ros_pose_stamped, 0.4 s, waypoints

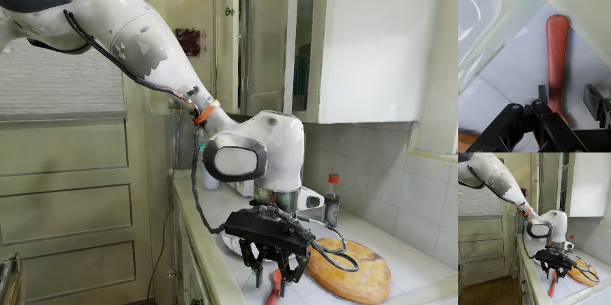R 550 -257 14, -2 1 -100, -50 87 1, 45. Camera 240 -572 376, 54 82 -20, 84 -55 0
pose: {position: {x: 0.5498, y: -0.2566, z: 0.0144}, orientation: {x: 0.257, y: -0.966, z: -0.005, w: 0.009}}
gripper: {position: 0.0455}

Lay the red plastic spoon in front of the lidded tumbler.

pose: {position: {x: 0.5565, y: -0.2622, z: -0.0076}, orientation: {x: 0.258, y: -0.966, z: 0.001, w: 0.004}}
gripper: {position: 0.0460}
